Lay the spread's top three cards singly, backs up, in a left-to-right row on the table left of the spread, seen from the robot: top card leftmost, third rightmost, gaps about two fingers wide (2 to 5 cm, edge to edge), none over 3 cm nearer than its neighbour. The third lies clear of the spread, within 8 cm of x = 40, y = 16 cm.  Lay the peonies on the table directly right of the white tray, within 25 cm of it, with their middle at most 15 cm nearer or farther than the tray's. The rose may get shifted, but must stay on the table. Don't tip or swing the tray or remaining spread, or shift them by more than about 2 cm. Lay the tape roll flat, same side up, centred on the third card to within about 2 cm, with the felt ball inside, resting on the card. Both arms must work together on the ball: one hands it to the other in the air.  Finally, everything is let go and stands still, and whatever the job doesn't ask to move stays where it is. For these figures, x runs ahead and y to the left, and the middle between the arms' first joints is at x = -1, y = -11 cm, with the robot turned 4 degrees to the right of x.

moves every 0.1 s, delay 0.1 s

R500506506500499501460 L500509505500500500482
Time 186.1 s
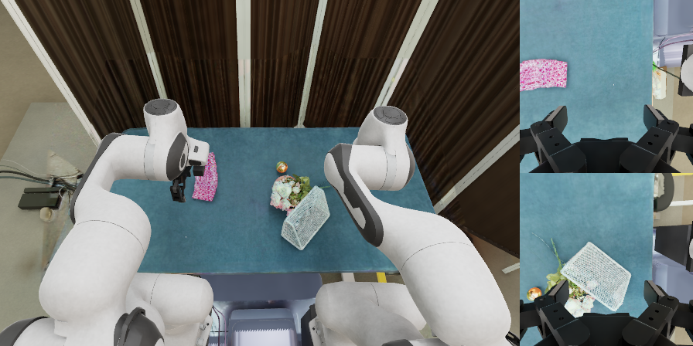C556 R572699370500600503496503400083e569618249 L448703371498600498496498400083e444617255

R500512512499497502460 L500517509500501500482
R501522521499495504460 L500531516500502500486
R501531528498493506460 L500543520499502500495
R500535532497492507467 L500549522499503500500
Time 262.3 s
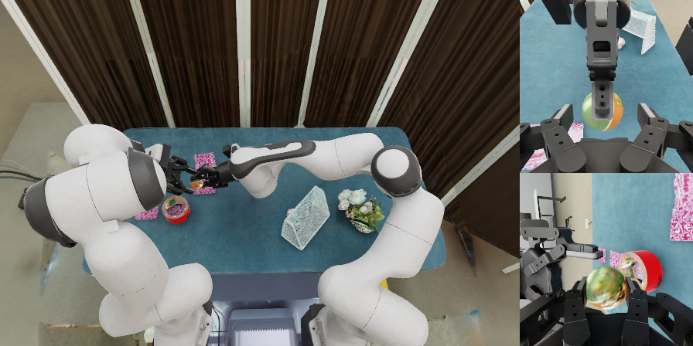C556 R448738398413550497550587502039e590658357 L449737397578563501503498400072e435615316

L505503506503499498500
L504502506503499498500
L504502506503499498500
L504502504
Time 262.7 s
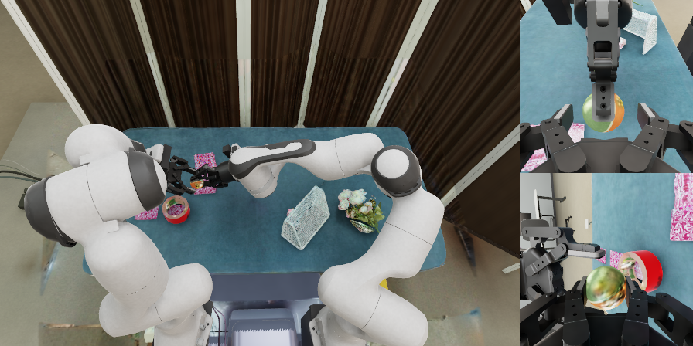C556 R448738398413550497550587502039e590658357 L449737398578562502504499400072e435615317

L502502503
hold
hold
L498499500
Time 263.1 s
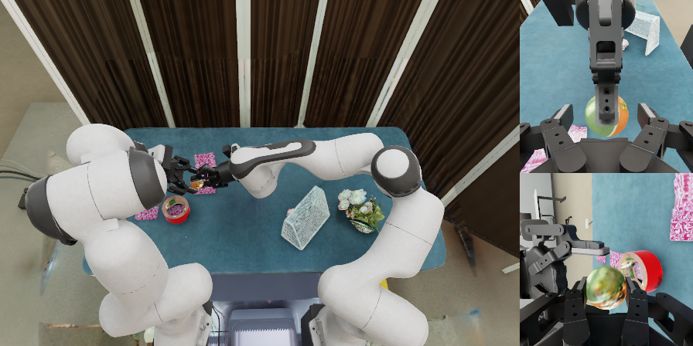C556 R448738398413550497550587502039e590658357 L450738398579562503504500400072e435615317

L499498500
hold
hold
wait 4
L500498500499500500460
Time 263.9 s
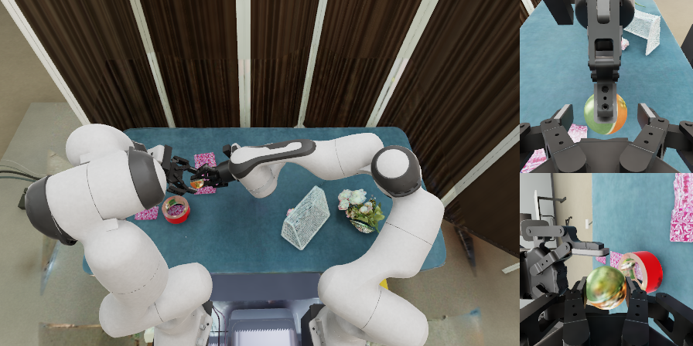C556 R448737399413550497550587502039e590658357 L450738398579562503504501400070e434615317

L500498500499500500460
L500498500499500500460
L500498500499500500460
L500499500499500500460
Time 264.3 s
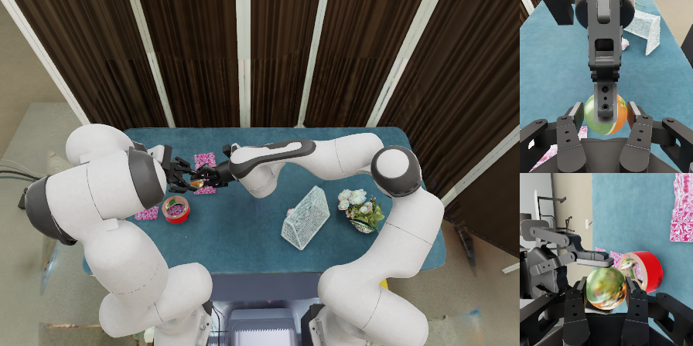C556 R448738399413550497550587502039e590658357 L450737398579562504504501400040e434615317

L500499500499500500460
L500499500499500500461
L500499500499500500461
L500499500499500500461
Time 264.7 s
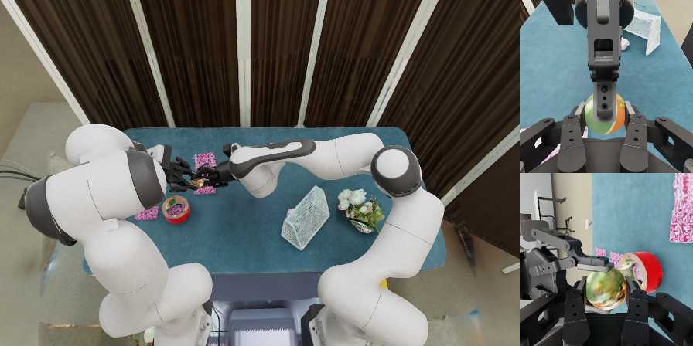C556 R448737399413550497550587501039e590658358 L450737398579562504504500400039e434615317

hold
hold
hold
hold
hold
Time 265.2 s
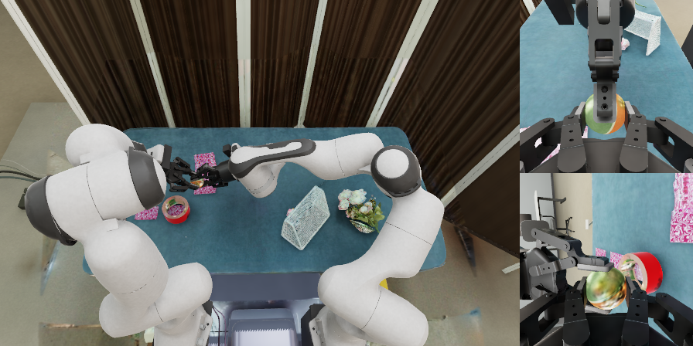C556 R448737399413550497550587501039e590658357 L449737399579562503504500400039e434615317

R500500498
R500500498
R500500498
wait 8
R500501499500500500530
R500501499500500500530
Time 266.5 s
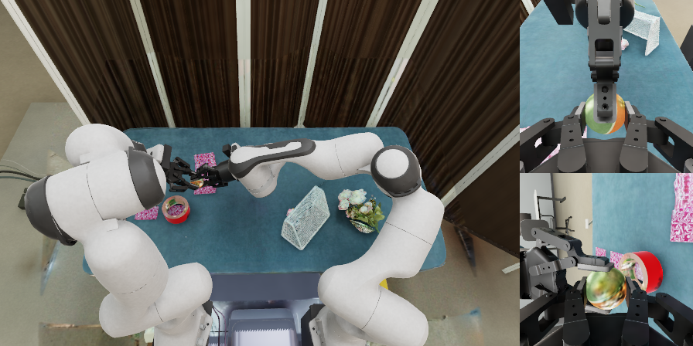C556 R448737398413550496550587502043e590657357 L450737398579561503504500400039e435615317

R500501499500500500530
R501501501500501500523
R504500505500502500515 L498503500
R505500507500502500506 L497503499
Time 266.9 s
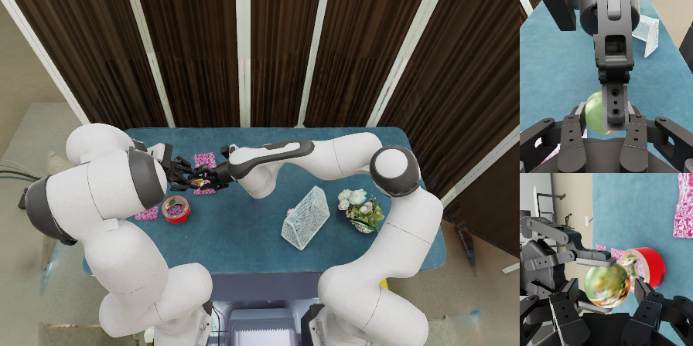C556 R447738397413550495550587502070e589657358 L450736399579561502503499400039e435615317

R505500507 L497503499
R504500506 L497503499
R503499504 L497503499
R501499502 L498503499
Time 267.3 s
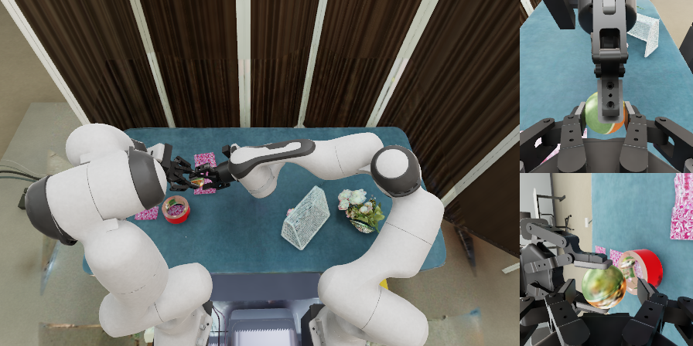C556 R448738398413550496550587501070e590657357 L450736399579561503504499400039e435615317

L499503499
L499503499
L500503499
R507494500 L500502499
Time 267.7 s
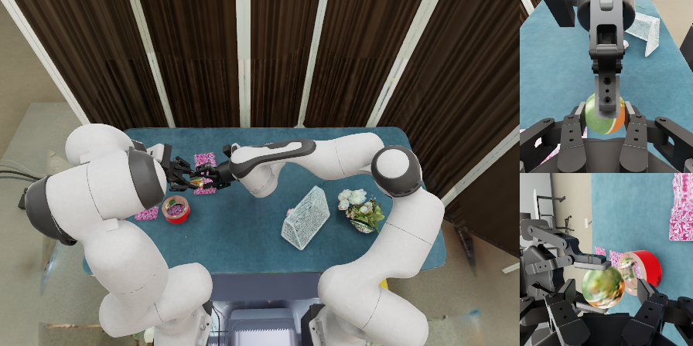C556 R449738398413550496550587501070e591657357 L450737398579562503504499400039e435615317

R516489501
R528482500 L491499500501501503490
R539477498 L483498500501501506490
R536480494 L481497500501501507490
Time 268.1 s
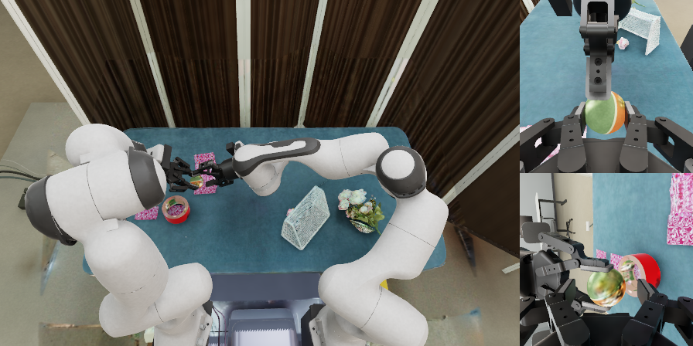C556 R454734401413549499549587501070e595655355 L448738398578563503504500400039e435615317

R532483491 L475497498500501511490
R526487489499497498500 L470497497500501515490
R516491489499497498500 L471502495499500520490
R509495489499497499500 L475506492499500523490
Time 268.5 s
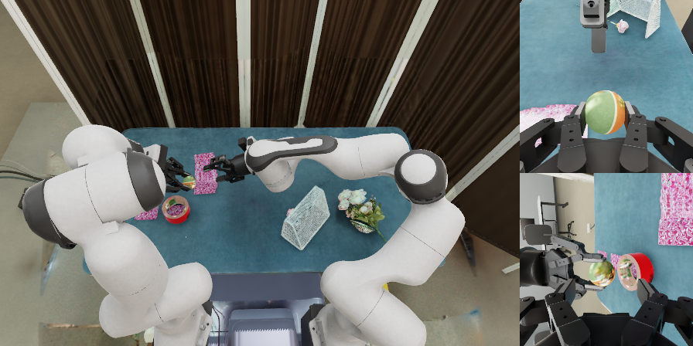C556 R462729401413549499549587501070e601652350 L440739398569573503503501400039e435614315

R504498490499497499500 L481511488499500525490
R501499491 L487514485499500526490
R501498492 L490516484499500526490
R501498493 L490517484499500526490
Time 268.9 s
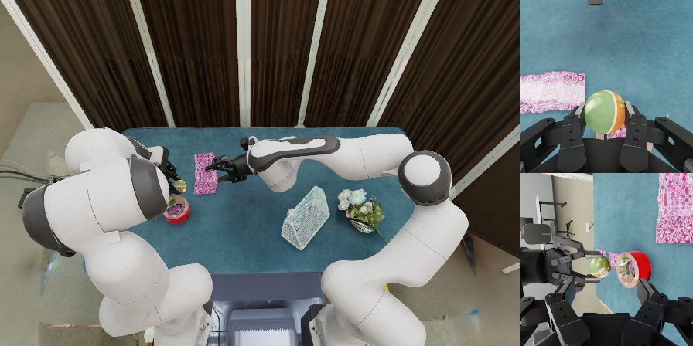C556 R463729400413550498550587501070e602650349 L432745395545589502503500400039e438613310

R502498494 L489517484499500526490
R502498496 L488516484500500526490
R502499498 L488516486500499526490
L489515487500499526490
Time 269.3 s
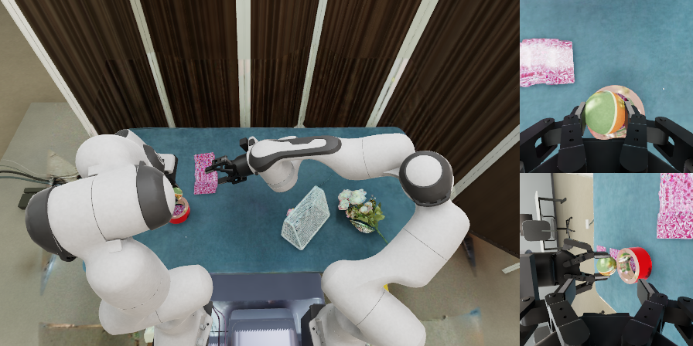C556 R463729399414550497550587501070e602650348 L427751391522597500503499400039e440612308

L491515489500499522490
L493516490501499517490
L496520493501499511490
L498523496501499506490
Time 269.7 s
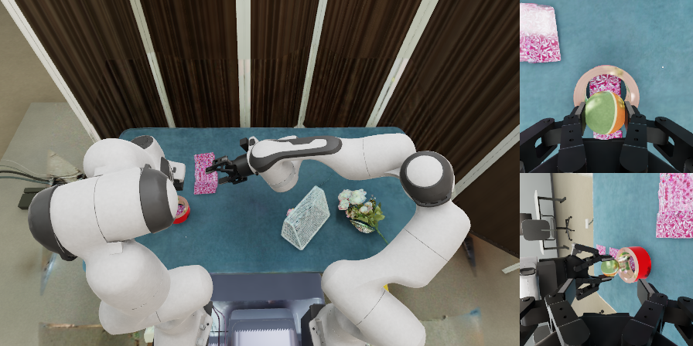C556 R463729399414550497550586501070e603649348 L424756388503600500503500400039e441612309

L500522499
L500522501
L500519502
L500517503
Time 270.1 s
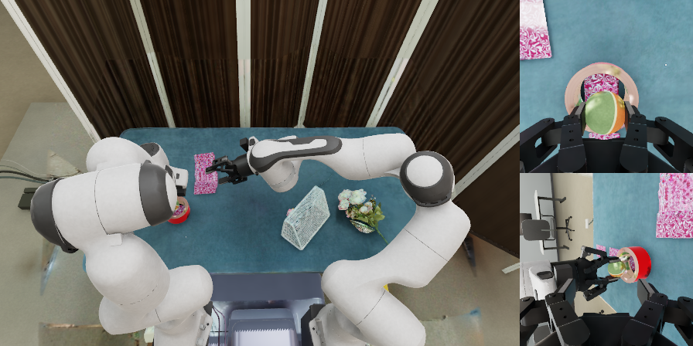C556 R463729399414550497550586501070e603649348 L425762387501600500503500400039e440613313

L500513503
L499511503
L499511504
L499511504
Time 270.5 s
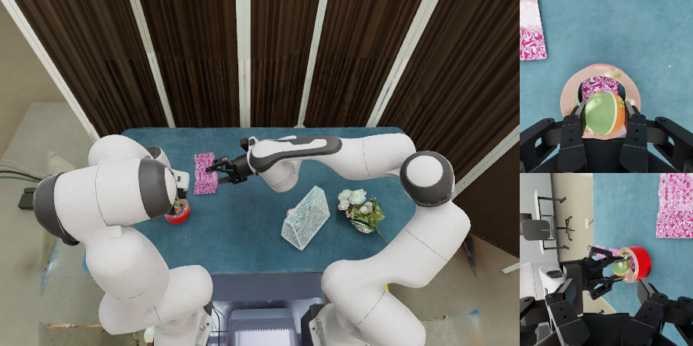C556 R463729399414550497550586501070e603649348 L425765387501600500503500400039e439614316

L498512504
L498510504
L498507504
L498505504
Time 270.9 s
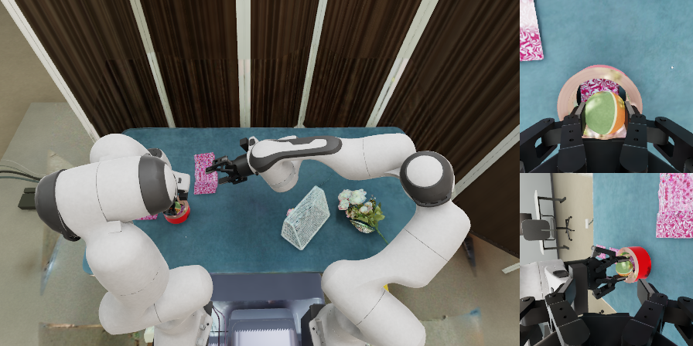C556 R463729399414550497550586501070e603649348 L425767386501600500503500400039e438615317

L497503505
L497502505
L497502505
L497502504
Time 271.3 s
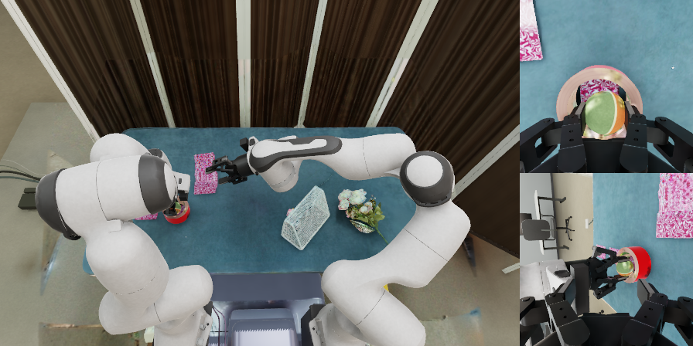C556 R463729399414550497550586501070e603649348 L425767387500600500503500400039e438615318

L498502504
L498502503
L499501502
hold
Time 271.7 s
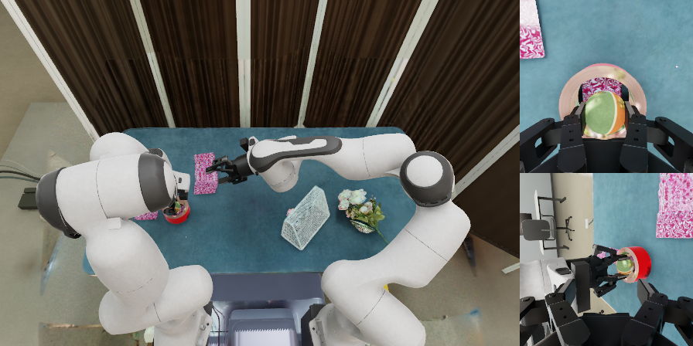C556 R463729399414550497550586501070e603649348 L424768388500600500504500400039e438615319

hold
hold
L500499499500500500514
L500499499500500500509
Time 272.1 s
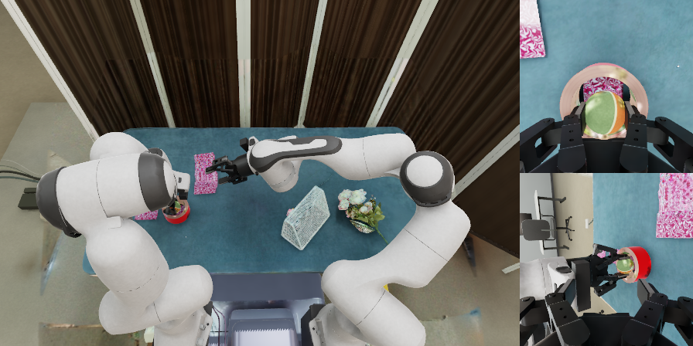C556 R463729399414550497550586501070e603649348 L424768388500600500504500400042e438616319

L500499499500500500509
hold
hold
hold
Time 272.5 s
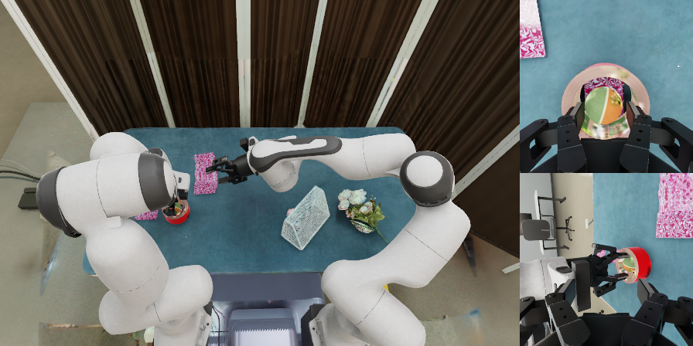C556 R463729399414550497550586501070e603649348 L424768388500600500504500400048e438615318

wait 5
L501490499
L501482499
L499471499
L499462497
L490454496499500502500
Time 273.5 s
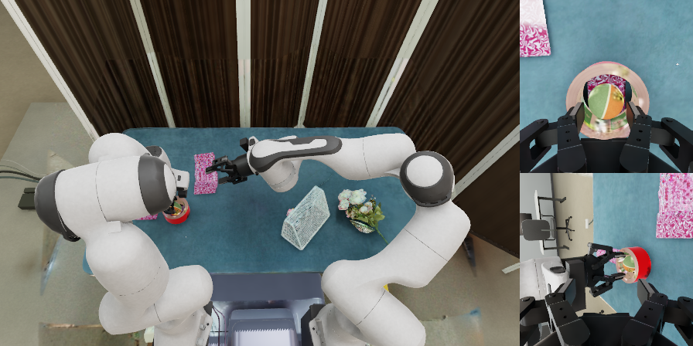C556 R463729399414550497550586501070e603649348 L423761389499600501504501400048e440613313

L482449495499500504500
L473445495499501506500
L466442495499501507500
L466444495499500507500
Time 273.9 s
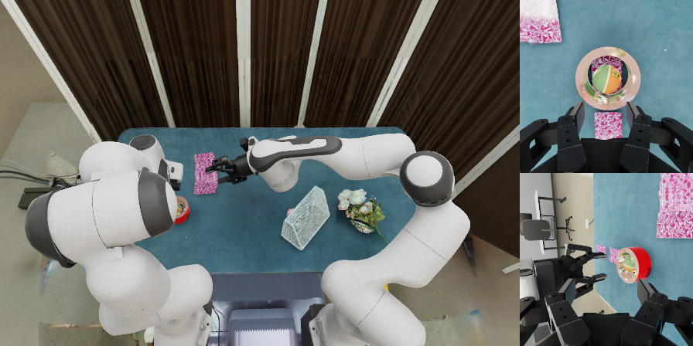C556 R463729399413550497550587501070e603649348 L415746388493600501504501400048e443611301

L468447495499500507500
L476459495498501506500
L483469496498501504500
L492483496498501502500
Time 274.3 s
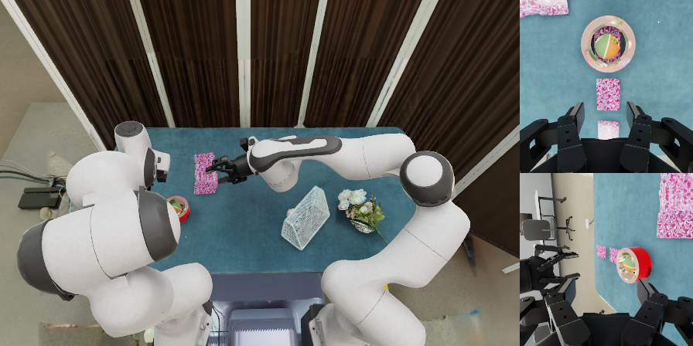C556 R463729399413550497550587501070e603650348 L407735388487599502505502400048e445610293

L497492497
L500497497497502500500
L501499497497502500500
L501499498
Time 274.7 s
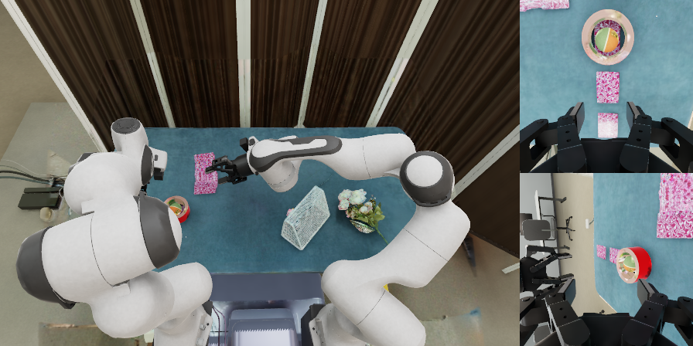C556 R463729399413550497550587501070e603650348 L406733387486599501505502400048e446610291

L501498499
L501498500
L501498501
L502499501
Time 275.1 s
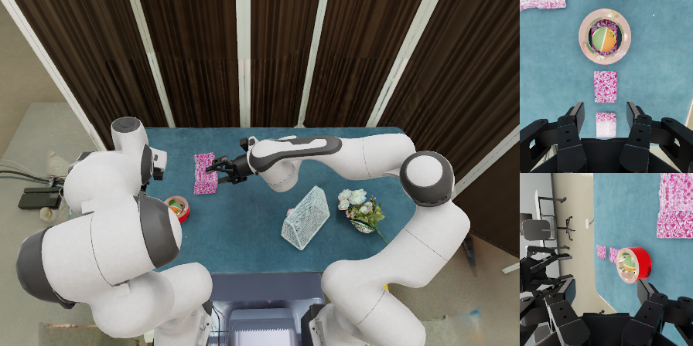C556 R463729399413550497550587501070e603650348 L406732387486599500504500400048e446610291

L502500501
L502501500
L502501500
L502501500
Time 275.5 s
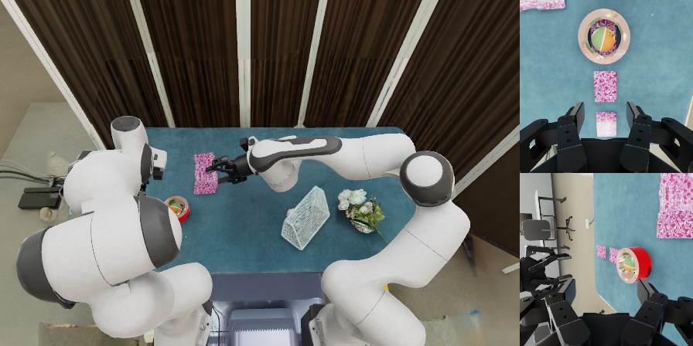C556 R463729399413550497550587501070e603650348 L406732387486599499503500400048e446610291

hold
hold
hold
hold
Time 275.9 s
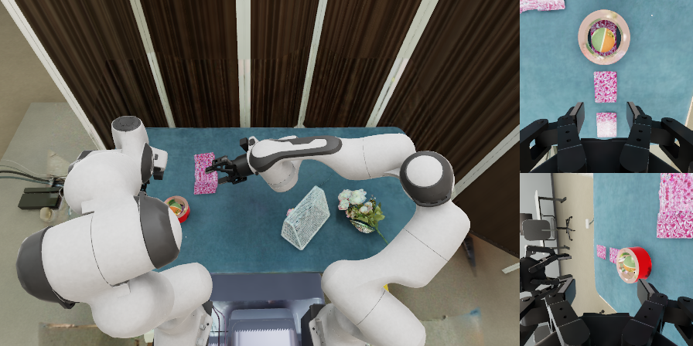C556 R463729399413550497550587501070e603650348 L406732387486599499503500400048e446610291

hold
hold
hold
hold
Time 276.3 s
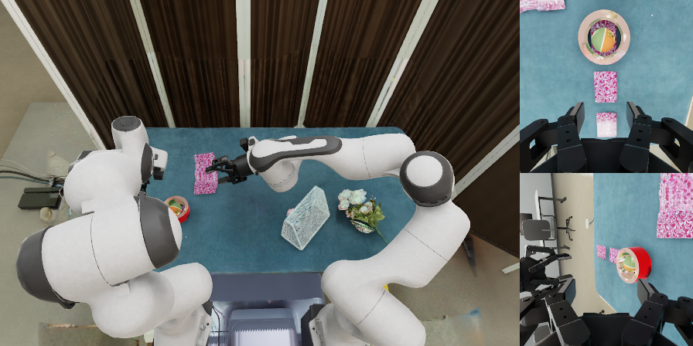C556 R463729399413550497550587501070e603650348 L406732387486599499503500400048e446610291

hold
hold
hold
hold
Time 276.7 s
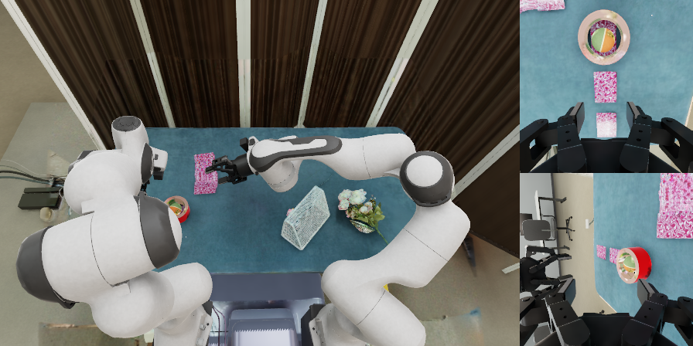C556 R463729399413550497550587501070e603650348 L406732387486599499503500400048e446610291

done
